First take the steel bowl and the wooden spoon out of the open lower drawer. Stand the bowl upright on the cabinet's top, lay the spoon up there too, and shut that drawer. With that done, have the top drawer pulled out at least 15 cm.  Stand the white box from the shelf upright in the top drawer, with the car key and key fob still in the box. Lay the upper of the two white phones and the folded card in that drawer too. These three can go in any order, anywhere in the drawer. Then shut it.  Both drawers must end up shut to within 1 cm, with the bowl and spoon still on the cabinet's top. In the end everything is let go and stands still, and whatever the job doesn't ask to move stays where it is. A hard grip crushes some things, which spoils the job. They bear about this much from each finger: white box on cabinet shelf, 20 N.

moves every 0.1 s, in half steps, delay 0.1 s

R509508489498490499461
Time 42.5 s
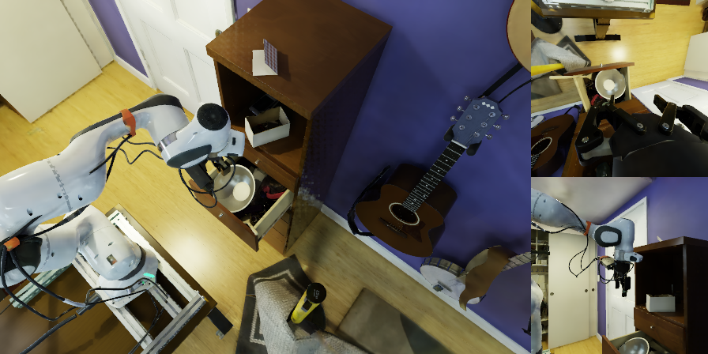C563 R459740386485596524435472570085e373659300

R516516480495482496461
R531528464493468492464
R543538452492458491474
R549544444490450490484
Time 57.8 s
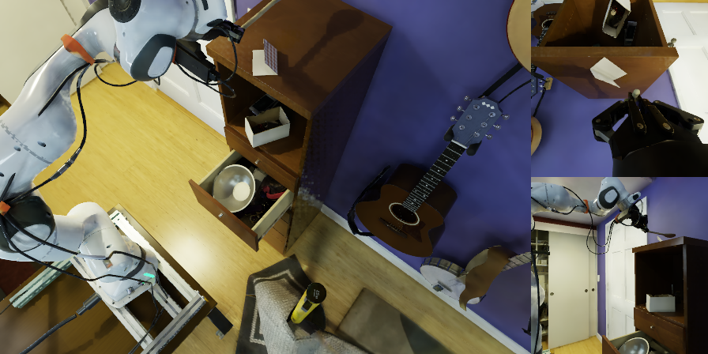C563 R486651431548565560422499563009e376656315

R474538553
R487552549
R494560549
R497552536
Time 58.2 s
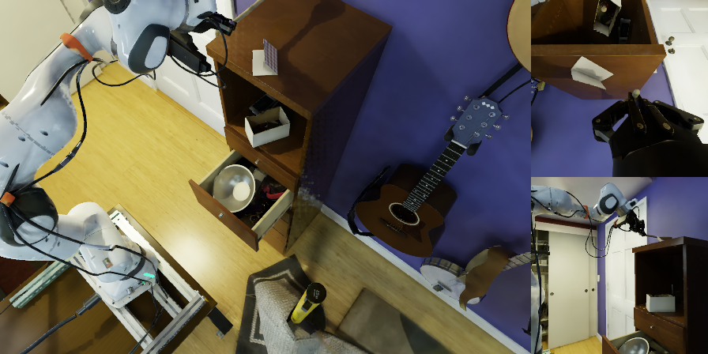C563 R481654440548564560422499563009e376656317

R499550524
R500546513
R499544504
R497538500
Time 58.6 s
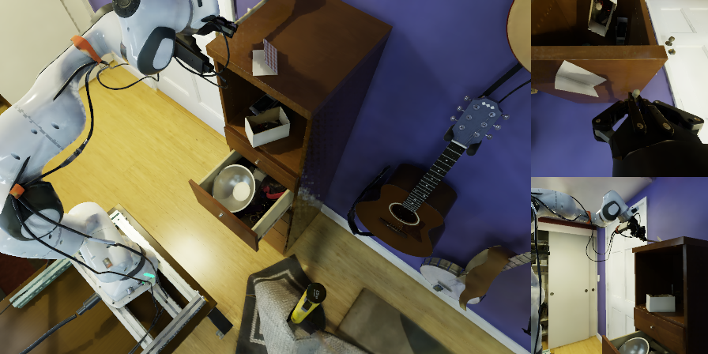C563 R481661446548564560422499563009e378656319

R497534498
R497532495
R496530492
R496530492
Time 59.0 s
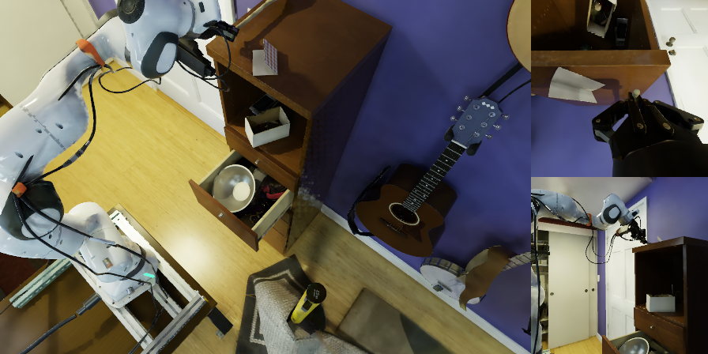C563 R482665447548564560422499563009e378656319

R493530492
R493530492
R492524491
R491518488
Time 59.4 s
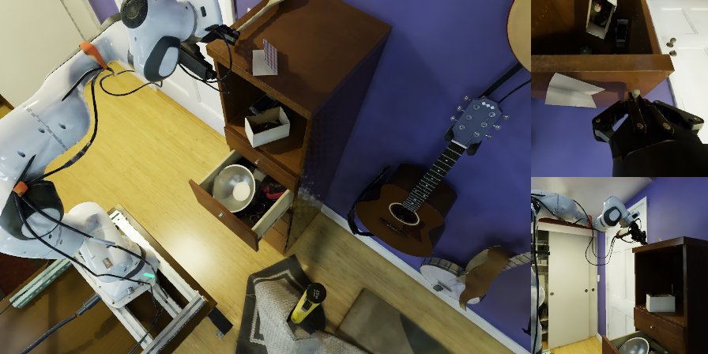C563 R482668447548564560422499563009e378656319

R491512488
R491510488
R491508488501502498519
R491508488501502498519
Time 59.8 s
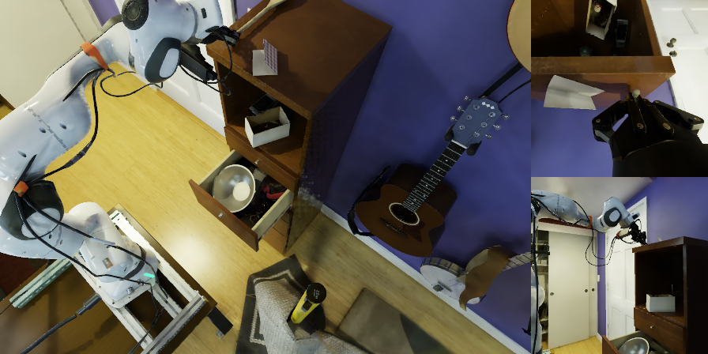C563 R482668447548564560423499563009e378656319

R491508488501502498518
R491508488500502500509
R493504492
R498502496
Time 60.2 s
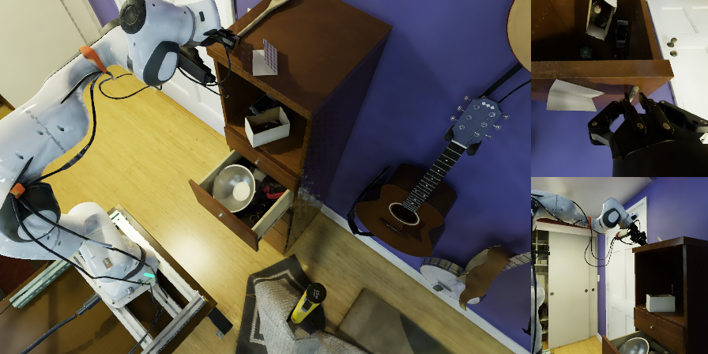C563 R481669446549564560423499564028e376656318

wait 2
R503500502
R503500502
R503500502
R503500502
R503500502
R502500504
R502500504
R502500504
R502498504
R502498504
R502498504
R500496503
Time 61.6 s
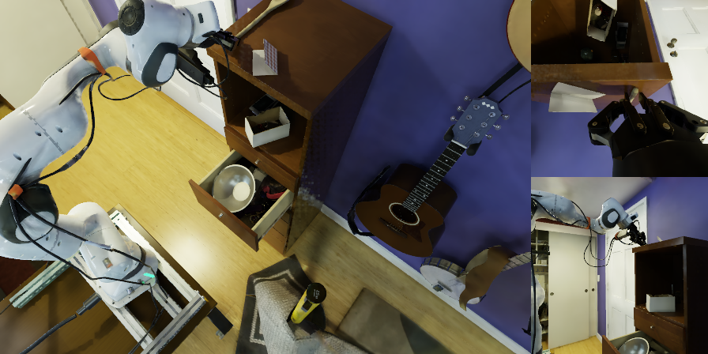C563 R481670446549564559423499564027e376656317

R502496501
R502496501
R502496501
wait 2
R486492479500498503500
R471484457501498506500
R458500434500498513500
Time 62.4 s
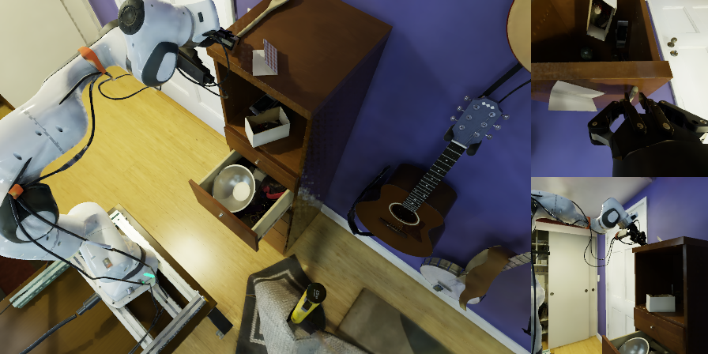C563 R481669445549563560423499564027e375656317

R445518411500498520500
R435540401499496524500
R440544417500494520500
R445556418498490522500
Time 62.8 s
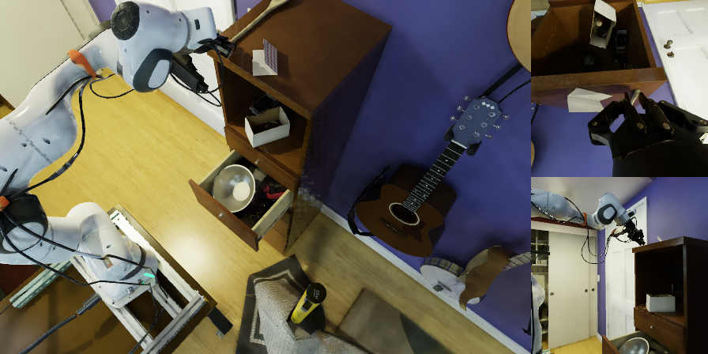C563 R478669437546566559425493566027e371657312

R449568419498488522500
R451578413499488524500
R454580426497488523500
R465592432497488520515
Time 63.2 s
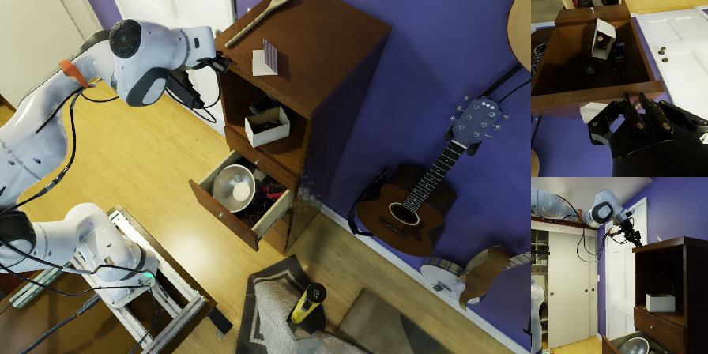C563 R475673427540569560425487565027e367658306

R473594441497484520515
R481598440497482520512
R480578451498484516500
R488578457499484514500
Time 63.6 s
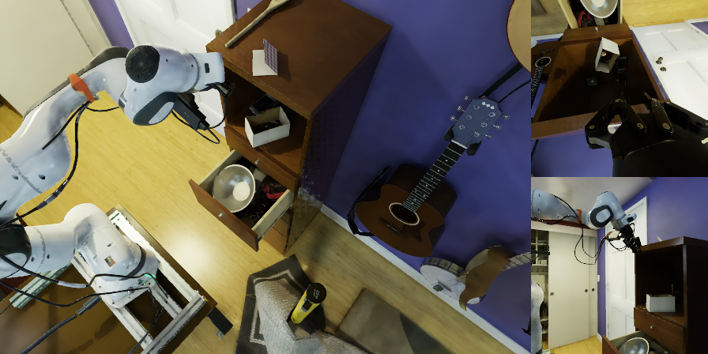C563 R476685419533574559425483564043e366659302

R488580463499482512500
R496588463499480512500
R492574471500482510500
R500576474500482510500
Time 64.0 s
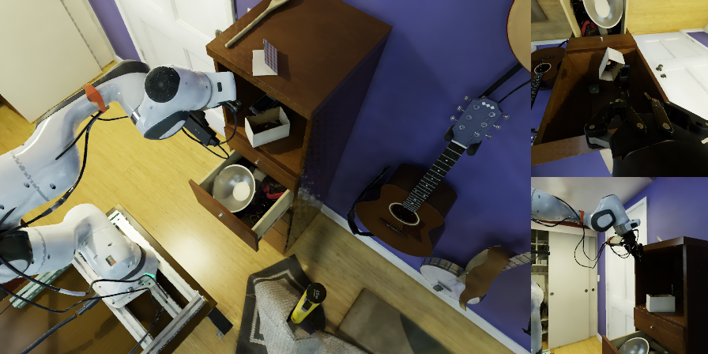C563 R479696413528577558423482561043e368659300

R505580478500482510500
R511588476499480512500
R506574482500482510500
R508576483500482510500
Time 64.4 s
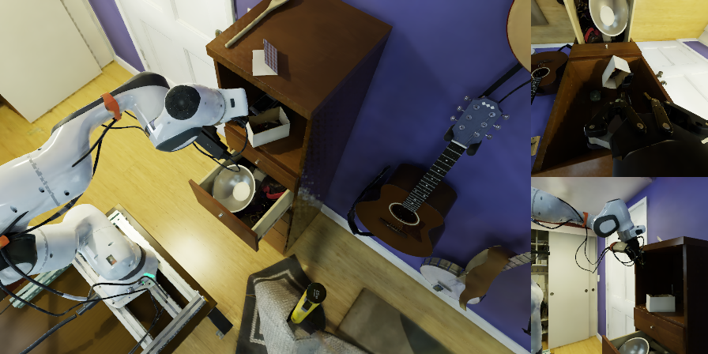C563 R483706408522579557421481558043e371659300

R510578485500482510500
R512586481501482511500
R507572485503484510500
R510574485501484508500
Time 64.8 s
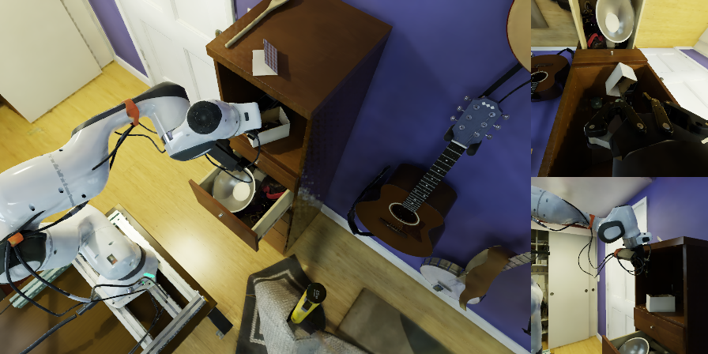C563 R487717404517581556419480554043e376658302

R510576485501482508500
R514584483501482508500
R507570488501484508500
R504574488501484508500
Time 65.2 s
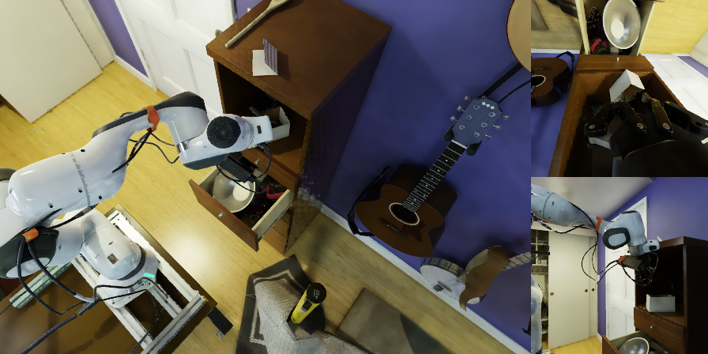C563 R492727400512583554417479551043e381657305

R503578490502482507500
R506586487502482507500
R503572490503484505500
R500576490502484504500
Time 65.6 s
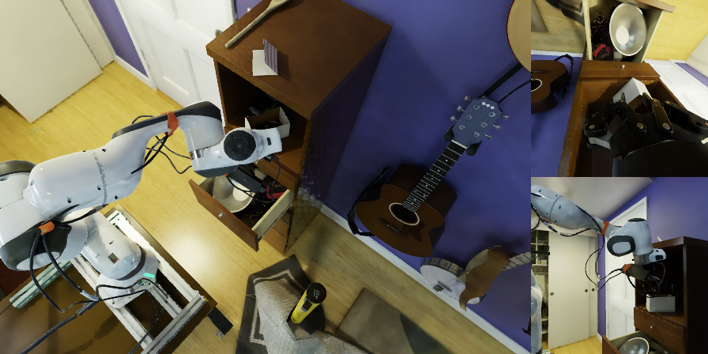C563 R496738397507585553415478547043e386656309

R496580492504482501500
R497590490503482500500
R495574493504484498500
R493580492504486495500
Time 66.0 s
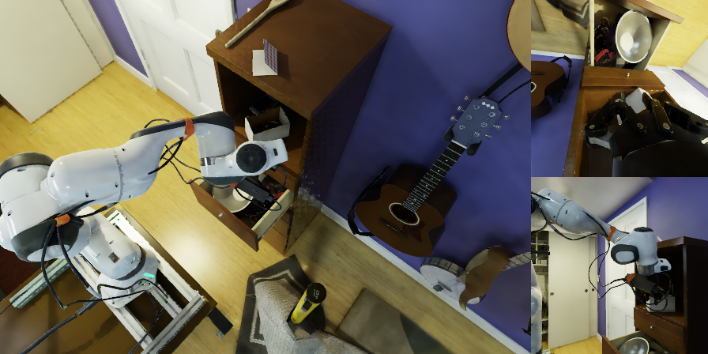C563 R498749394503585552412478542043e391656313

R489584494505484494500
R486594492506482492500
R483578492505486494500
R482580491505486491500
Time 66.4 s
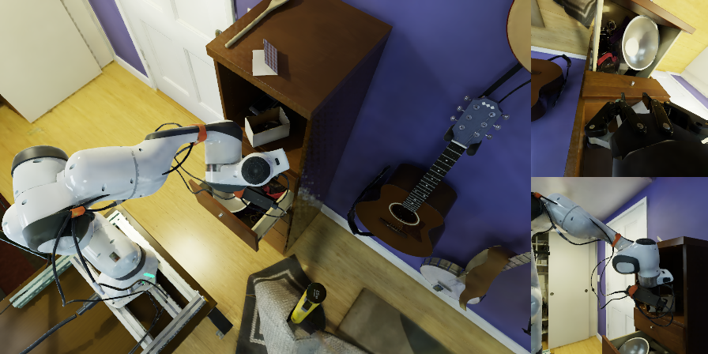C563 R498761392502586552409480536043e396656317

R478582493504484488500
R473592492506482487500
R475576493505486491500
R475580490504486488500
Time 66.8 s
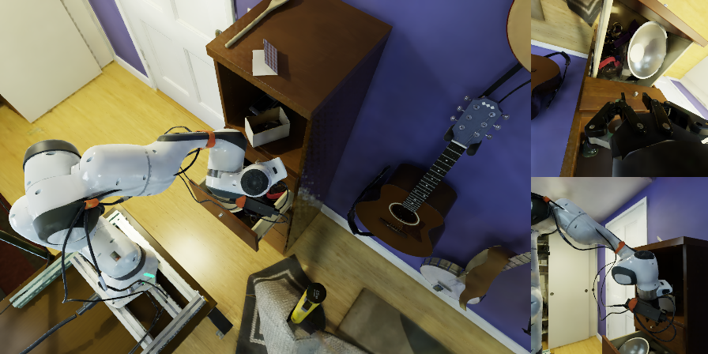C563 R497772390502585552406485529042e399657322

R475582490504484485500
R472584491504484485500
R471584488503486487500
R476576489501486488500
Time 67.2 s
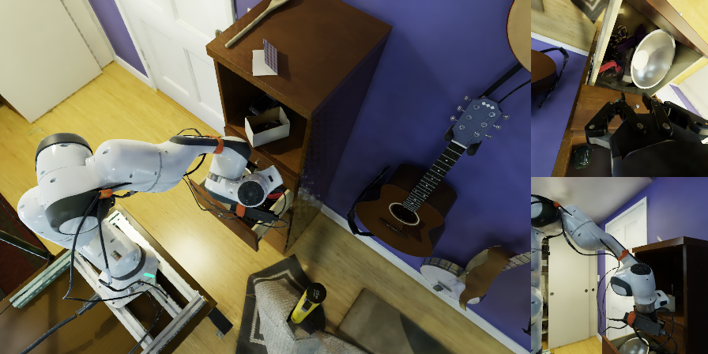C563 R495784389503584553403489523042e403658327

R477564490501488488500
R482552491501490488500
R482540494502492491500
R482532494502494491500
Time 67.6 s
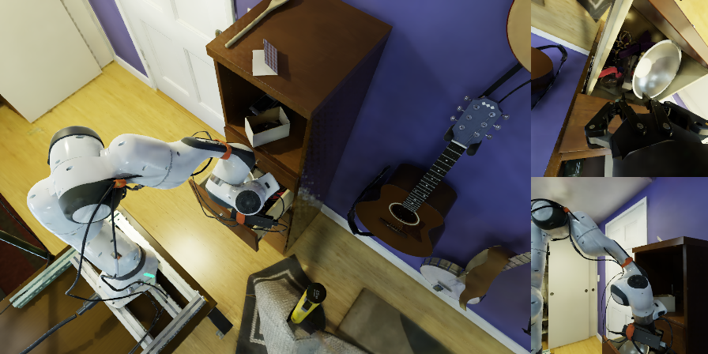C563 R494793388504584554402493518042e407660333

R482526496502494491500
R482522496503496492500
R481522498502496494500
R481522498502496494500
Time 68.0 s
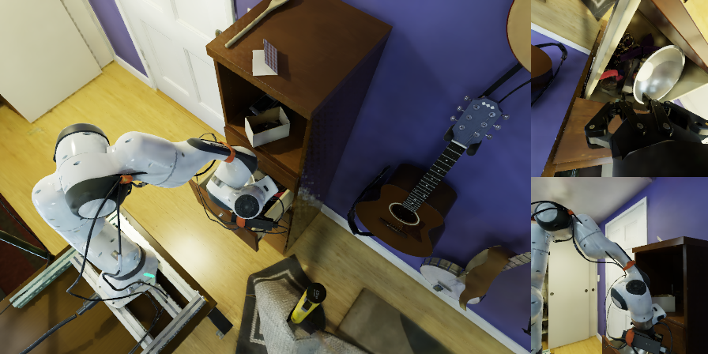C563 R494797387505584554401496515042e409661335

R481522498502496494500
R481516498501496496500
R483508499
R484502500
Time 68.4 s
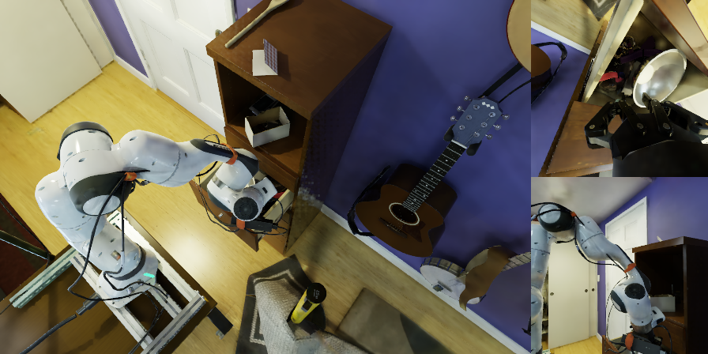C563 R493800387505584554401497514042e410662337

R486500502
R487498500
R487498500
R487498500
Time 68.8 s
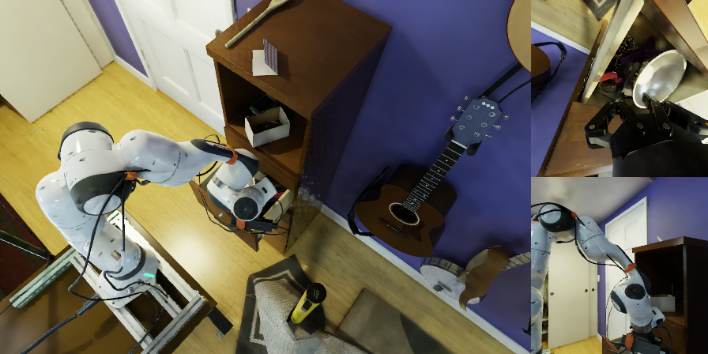C563 R493800387505584554401497513042e410662337

R487498500
R490496500
R494494498
R497492498
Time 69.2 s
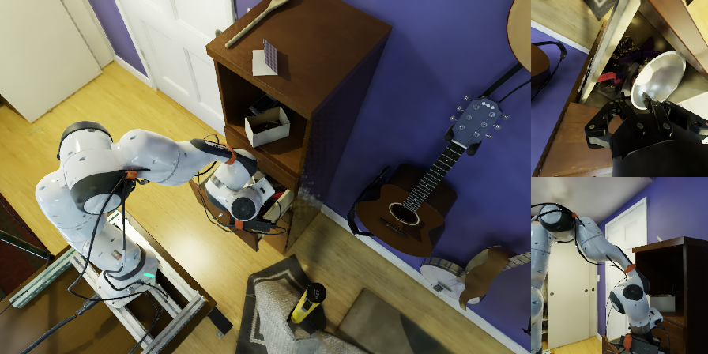C563 R491801387505584554401498513042e409662337

R500492497
R501494498
hold
hold
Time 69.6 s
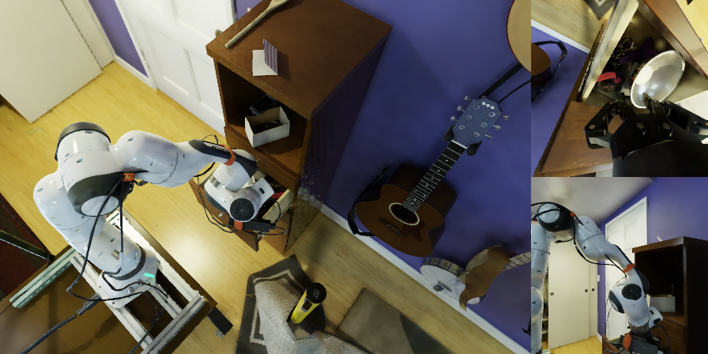C563 R491800387506584555401498513042e409661336

hold
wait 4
R501522511
R503540522
R504556531500498503500
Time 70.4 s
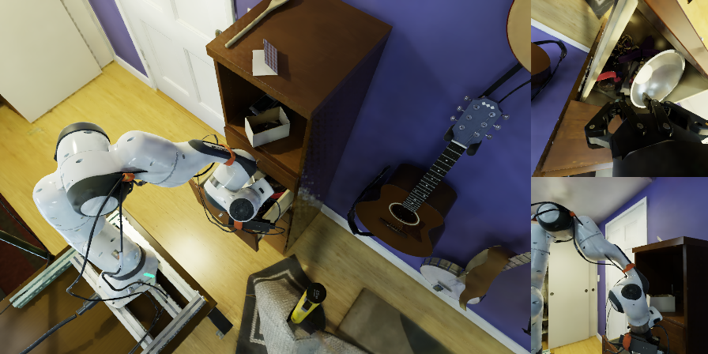C563 R491800387506583555401498513042e409661337

R507568536
R515568540
R518564542
R518548535
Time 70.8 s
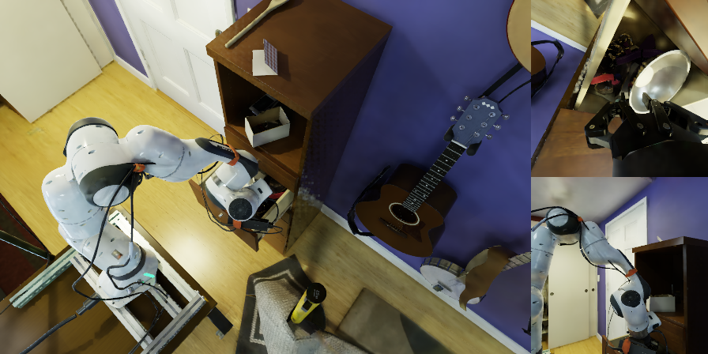C563 R490807390506583555401498514042e412664343

R517532526
R515520520
R513512516
R510508516503500502460
